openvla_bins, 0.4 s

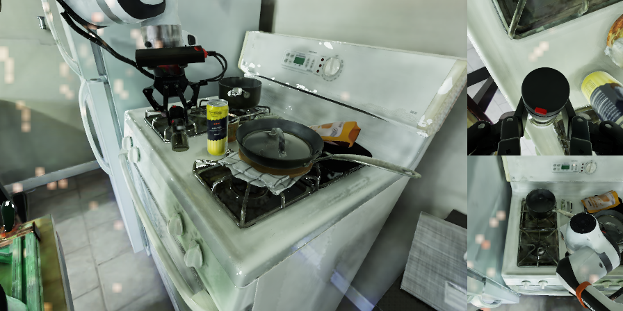R -147 -94 602, 6 88 47, 97 -17 20, 41. Camera 341, 4 -85 -53

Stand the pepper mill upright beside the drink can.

139 134 117 179 111 145 1
